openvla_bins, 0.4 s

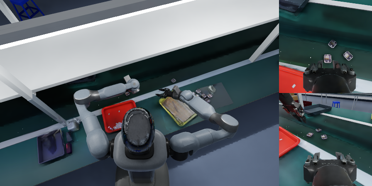R 164 -8 1430, -66 -11 74, 57 -72 40, 53. L -108 -26 1436, -20 11 97, 86 -46 23, 34. Camera 1362, -2 -50 -87

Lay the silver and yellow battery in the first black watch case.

128 128 128 128 128 128 133 126 128 130 128 127 128 85
